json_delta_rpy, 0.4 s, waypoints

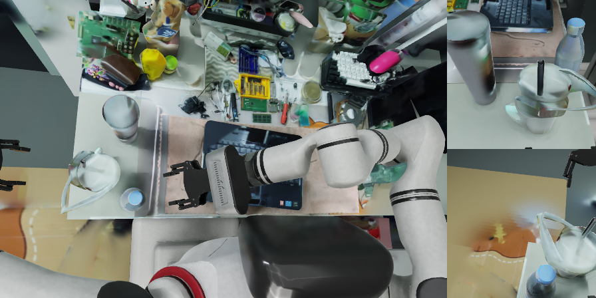R 169 149 271, -14 63 -77, 97 23 0, 51. L 211 454 197, 0 -58 -82, -100 0 0, 62. Camera 141 207 855, 19 -26 -95, 1 -96 27

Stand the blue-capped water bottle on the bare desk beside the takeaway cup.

{"done": true}
